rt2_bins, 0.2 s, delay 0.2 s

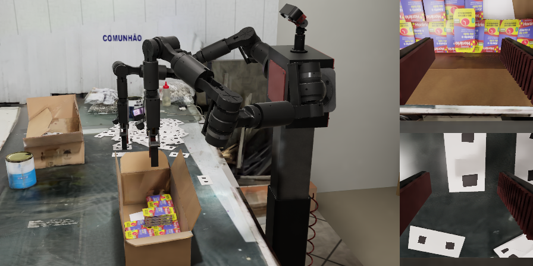R 652 -304 50, 1 0 -100, -4 -100 0, 67. L 515 390 267, 0 0 -100, 8 -100 0, 66. Camera 506 1777 862, -10 -93 -34, -99 10 0

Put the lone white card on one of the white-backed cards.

0 132 126 106 128 127 133 52 128 128 128 128 128 128 51
